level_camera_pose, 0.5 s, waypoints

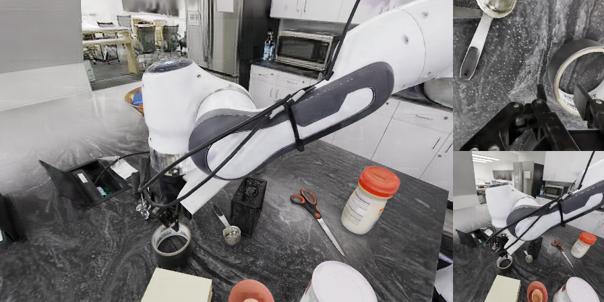R -89 422 331, -2 100 0, -60 -1 -80, 36. Camera 483, 2 56 83, 100 -4 0
R478605333498600500440499420036

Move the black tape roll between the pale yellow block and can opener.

R480592333500600500441500419037
